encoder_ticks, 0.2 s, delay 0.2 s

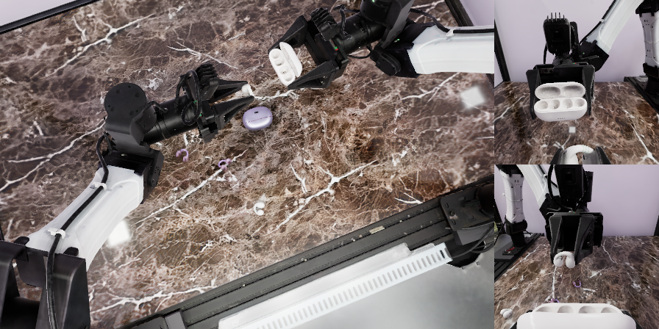R joints 27 116 63 47 -72 -5, 359 -71 189, -9 100 -3, 100 8 -3, 69. L joints -33 114 62 47 57 3, 336 12 201, 0 -100 -4, -100 0 3, 26. Camera 126 91 766, 17 -7 -98, -37 -93 0
2358,3370,2766,2579,1226,1996,69,1672,3341,2757,2583,2697,2078,26

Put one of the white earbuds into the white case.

2354,3374,2772,2579,1217,1994,64,1660,3356,2785,2649,2684,2037,23
